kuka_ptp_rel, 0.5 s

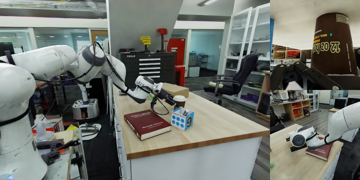R joints 47 76 -41 -61 -33 147 103, 842 227 70, 70 -50 -51, 58 82 0, 88. Camera 238 -474 439, 35 89 -28, 93 -37 -2

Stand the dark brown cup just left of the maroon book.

PTP_REL {A1 0.09, A2 0.08, A3 -0.09, A4 0.01, A5 0.16, A6 0.00, A7 -0.02}
GRIP(88.2)
